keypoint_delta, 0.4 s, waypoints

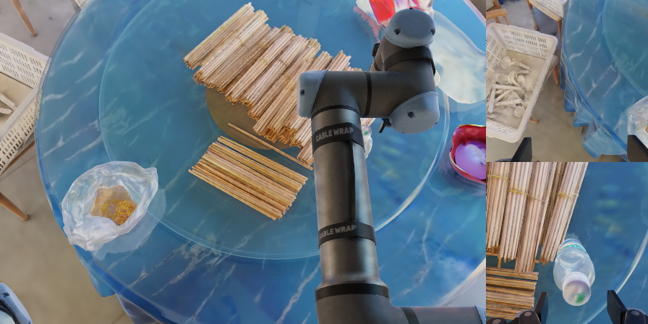R 270 960 537, 0 100 -1, 93 0 -37, 59. L -625 818 437, 7 87 49, 98 3 -18, 88. Camera 1223, 0 91 42, 100 0 0

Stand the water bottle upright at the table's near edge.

R499543497496499502504499498
